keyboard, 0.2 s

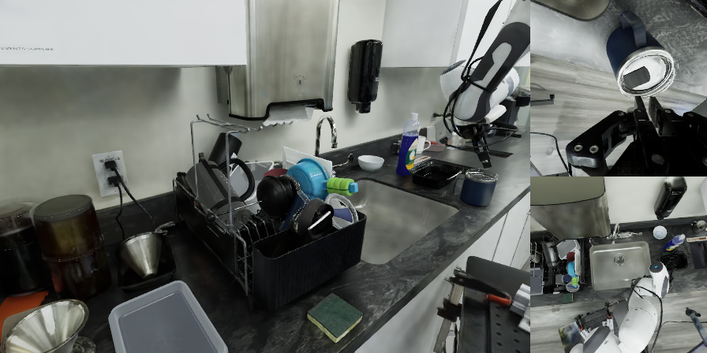R 723 289 887, 50 86 1, 42 -26 87, 14. Camera 446, 0 35 94, 100 1 0

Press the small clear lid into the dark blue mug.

> d10 f3 w11 x14
